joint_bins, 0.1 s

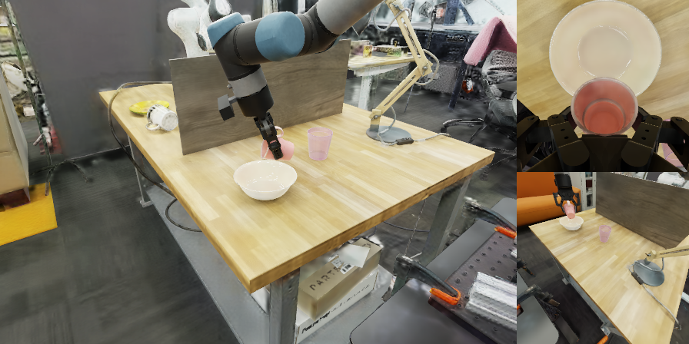R joints -172 -59 97 -115 -107 -52, 556 141 118, -17 -31 -93, 88 -47 0, 54. Camera 26 574 441, 71 -51 -49, -59 -81 -2

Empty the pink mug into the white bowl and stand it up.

123 123 136 117 140 122 41
